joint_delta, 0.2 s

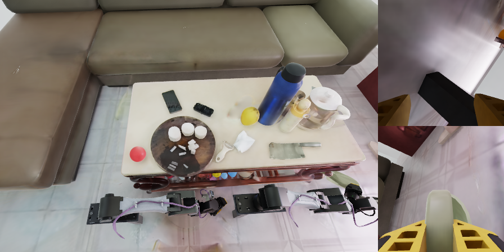R joints -92 206 158 21 -38 41, 78 -961 223, 59 -72 -36, -60 -9 -80, 16. L joints -86 206 122 47 -3 -113, 47 -217 71, 11 -79 -61, 43 -51 74, 55. Camera -107 -3 1290, 53 -3 -85, -6 -100 0

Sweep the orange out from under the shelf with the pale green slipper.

R504498497481510486484 L500500500500500500501
